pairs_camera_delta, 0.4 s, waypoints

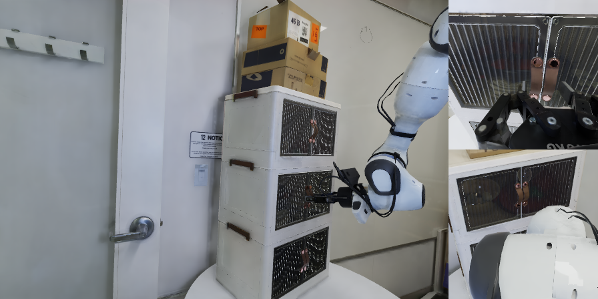R 351 196 874, -67 18 72, 73 1 68, 61. Camera 628, 5 -100 -4

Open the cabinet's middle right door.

position x=-13 y=-1 z=-9 rotation rx=-0.2 ry=+0.6 rz=+0.0 grip=+1
